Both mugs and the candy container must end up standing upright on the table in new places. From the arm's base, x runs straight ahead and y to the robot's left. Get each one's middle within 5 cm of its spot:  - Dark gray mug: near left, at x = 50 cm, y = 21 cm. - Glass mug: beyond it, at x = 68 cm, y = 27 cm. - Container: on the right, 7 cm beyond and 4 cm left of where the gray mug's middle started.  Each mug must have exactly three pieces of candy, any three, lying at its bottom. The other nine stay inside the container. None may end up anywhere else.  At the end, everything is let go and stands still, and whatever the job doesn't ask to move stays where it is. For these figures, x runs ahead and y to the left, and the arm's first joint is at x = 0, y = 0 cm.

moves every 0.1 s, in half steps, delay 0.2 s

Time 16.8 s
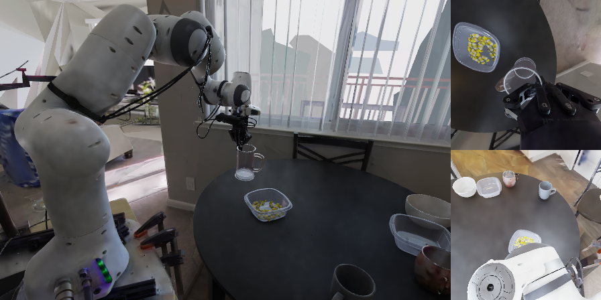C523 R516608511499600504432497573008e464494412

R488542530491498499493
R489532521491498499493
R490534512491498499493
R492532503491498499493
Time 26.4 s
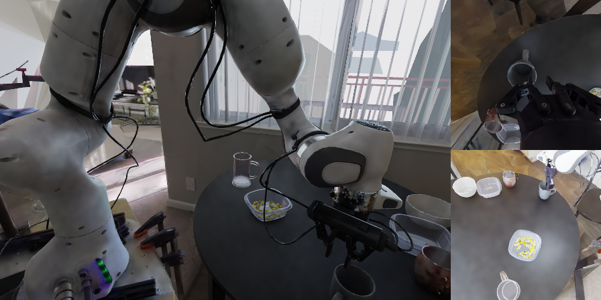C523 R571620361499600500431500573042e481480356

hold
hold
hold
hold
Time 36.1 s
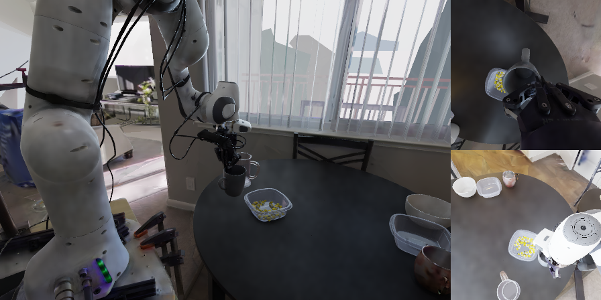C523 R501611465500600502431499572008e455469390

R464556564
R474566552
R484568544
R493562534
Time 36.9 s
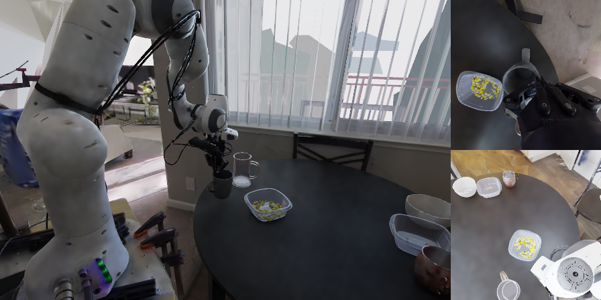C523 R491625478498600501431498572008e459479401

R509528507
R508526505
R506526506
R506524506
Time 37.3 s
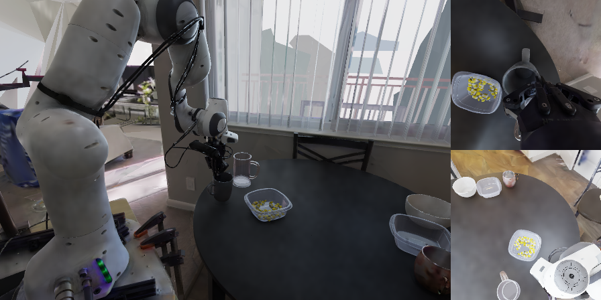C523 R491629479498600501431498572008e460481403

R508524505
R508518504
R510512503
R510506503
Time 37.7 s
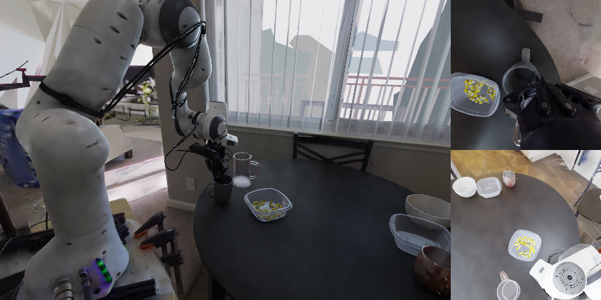C523 R491632479498600501431498572008e461483405

R509504501
R509504501
R508504499
R504504501
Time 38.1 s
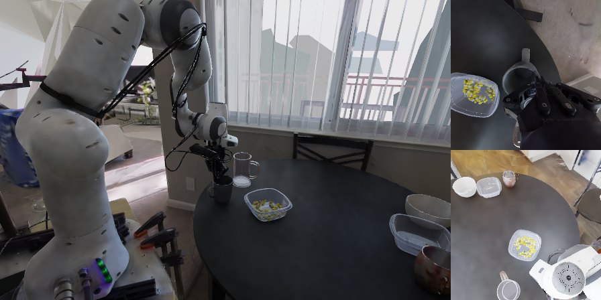C523 R491632479498600501431498573008e461483405

R503502501
hold
hold
hold
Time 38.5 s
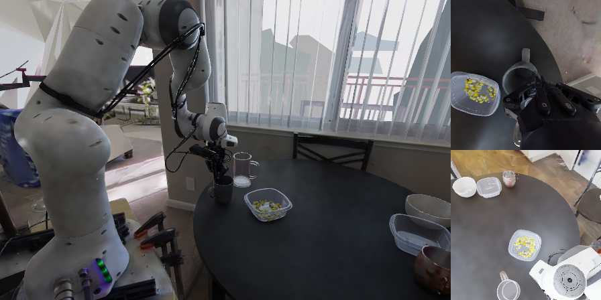C523 R491633479500600500431500573008e460483406

hold
hold
hold
hold
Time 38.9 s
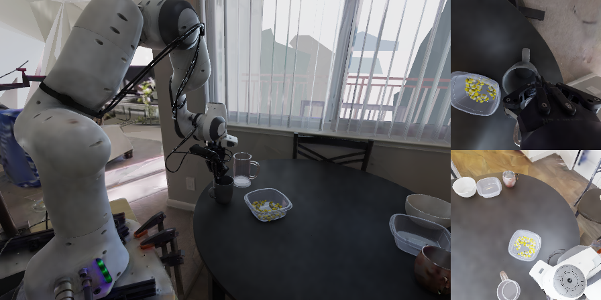C523 R492633479500600500431500573008e460483406

R500500500500500500534
R500500500500500500534
R500498500500500500533
R497500497499500503523
R496500495499500503514
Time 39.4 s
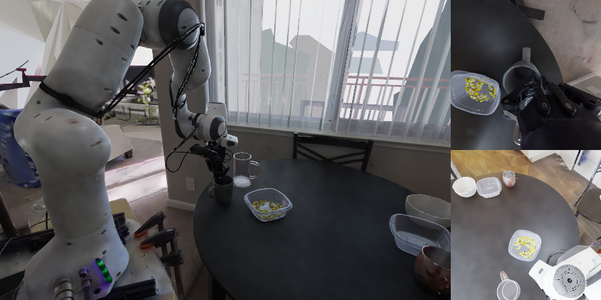C523 R492632480501600501431500573027e460483406

R496500495499500503505
R496474495
R496448495
R504424492
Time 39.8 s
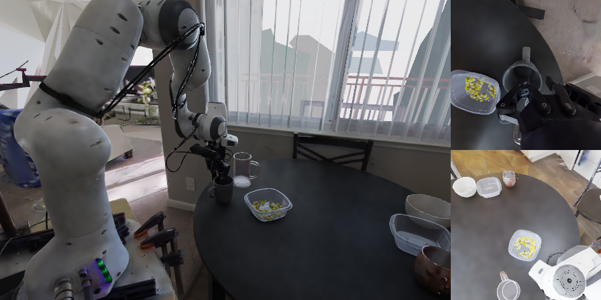C523 R492632480501600501431500573042e459483406

R508408486
R527422475497502503500
R545442466498504505500
R558470462498504507500
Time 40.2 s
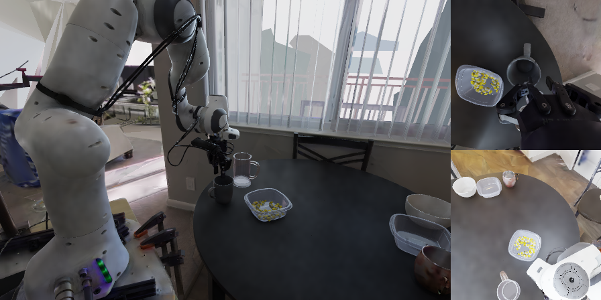C523 R496622481503600501432501573042e458479403

R567488461499504509500
R571498466499504509500
R573502471498504507500
R572508476498504507500
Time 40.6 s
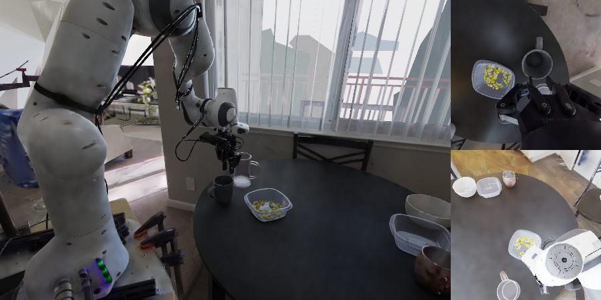C523 R507618476504600501434502576042e460477399

R573514480499504509500
R576520481499504509500
R578524480499504509500
R579528482499504509500
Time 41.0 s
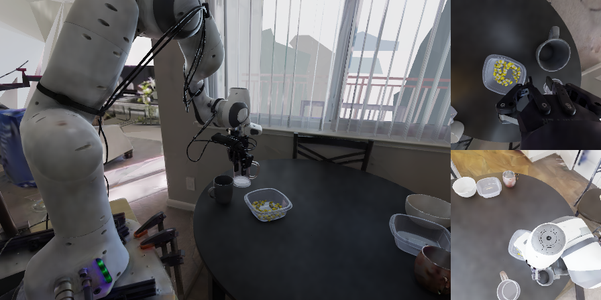C523 R520618472504600500437502578042e464479397

R577530483499504509500
R575532483501504508500
R576536485501504508500
R569536485501504508500
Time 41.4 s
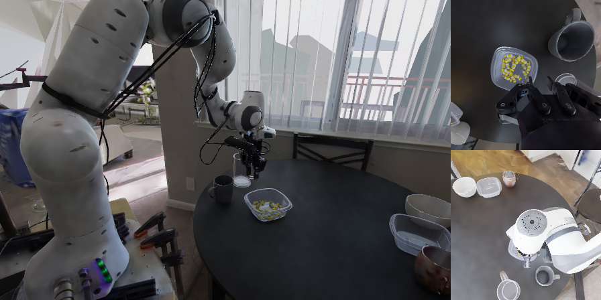C523 R532621468504600500440502580042e470484397

R562534488501504508500
R550532492501502508500
R531524497501500508500
R523520500501500508500
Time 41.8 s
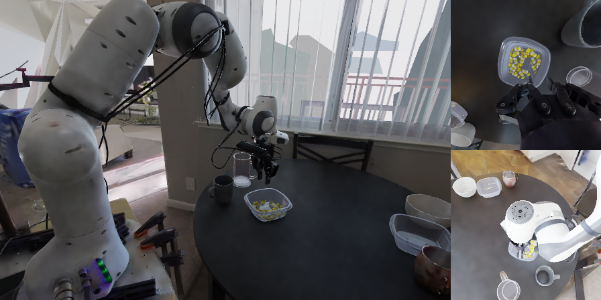C523 R543624465504600500443502582042e475489397

R517518500501500508500
R516516498501500508500
R516516496501498508500
R513516495501498508500
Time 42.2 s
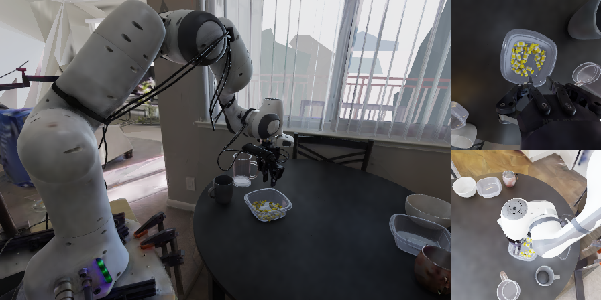C523 R548626464504600500443503582042e477492397

R513516495501498508500
R511514496501498508500
R509514497501498508500
R504512499501498508500
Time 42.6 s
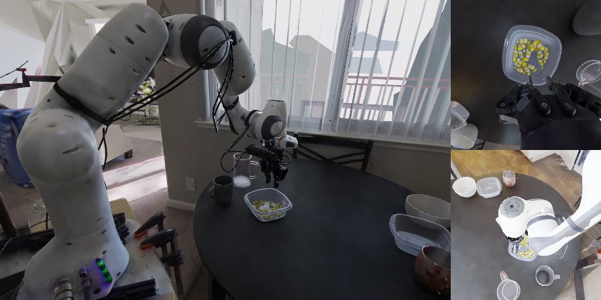C523 R551627464504600499444503583042e479494397

R499510498501498508500
R496510499501498508500
R494508500501498508500
R493508498501498508500
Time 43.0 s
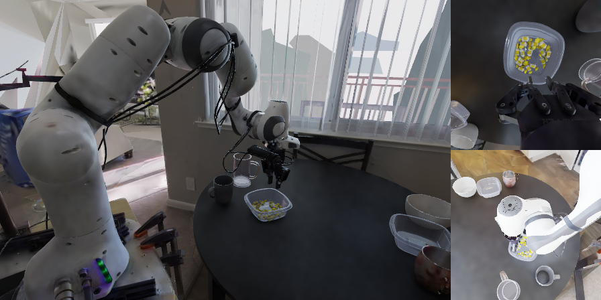C523 R552628463504600499444503583042e479495397

R493508498501498508500
R494508500501498508500
R497506499
hold
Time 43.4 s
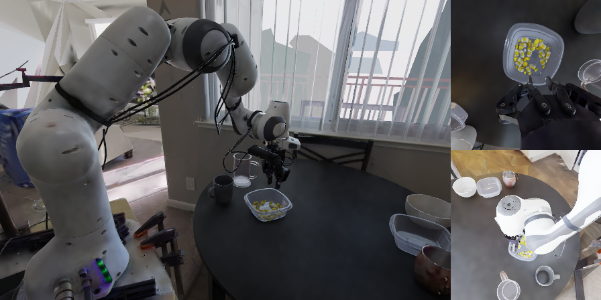C523 R551628463501600499443501582042e480495397

hold
hold
R497498503
R497498503
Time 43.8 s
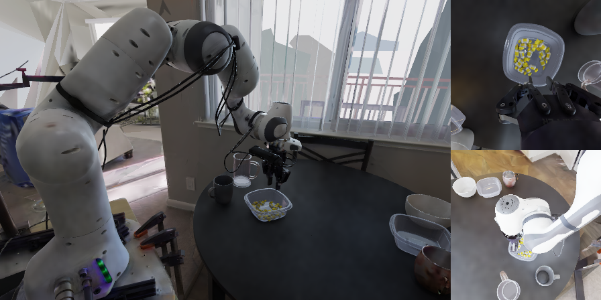C523 R552629463500600499443500582042e480496398

R497498503
R496498501
hold
hold
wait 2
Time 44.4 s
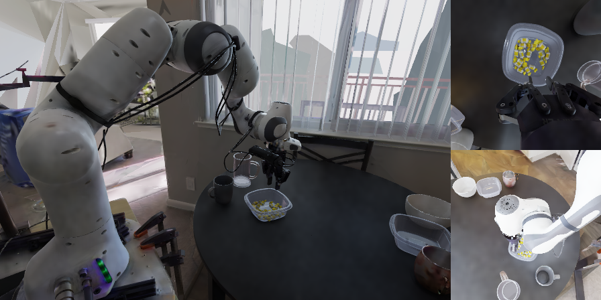C523 R551629463500600500443500582042e480496398

R486510480494514496483
R473520461486526492483
R463528445479538489486
R460530438471542485495
R464532441470544481500
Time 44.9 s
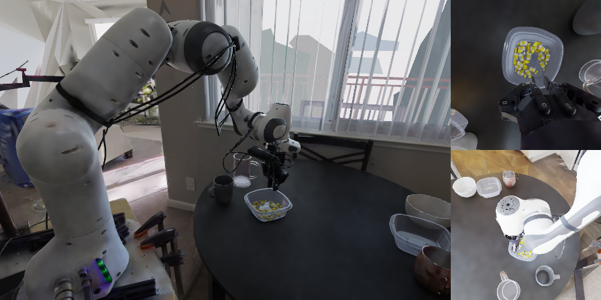C523 R549632460499600496451503587024e479496399

R469534445469546479500
R479542454472540482500
R491546465475532484500
R502540476483522487500
